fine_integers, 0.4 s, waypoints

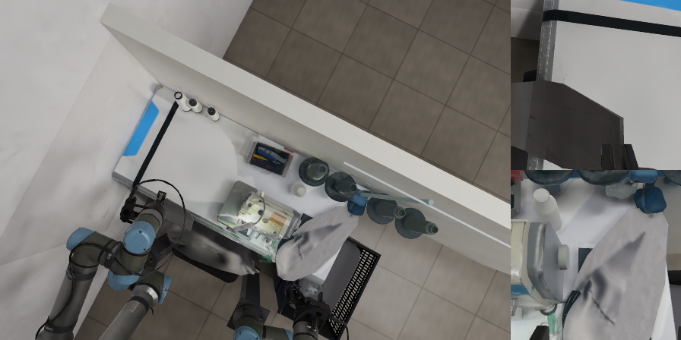R 374 -368 574, 48 -1 -88, -1 -100 1, 88. L 398 257 543, 20 25 -95, 97 8 23, 8. Camera 621 -26 1615, 4 2 -100, 46 -89 0
37449,-36796,57428,30350,-174,7709,8757,39782,25713,54350,-20563,-22962,-5093,847

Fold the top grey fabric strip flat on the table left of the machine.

37449,-36796,57430,30350,-174,7709,8760,60278,29816,51811,-19903,-24052,-6348,3
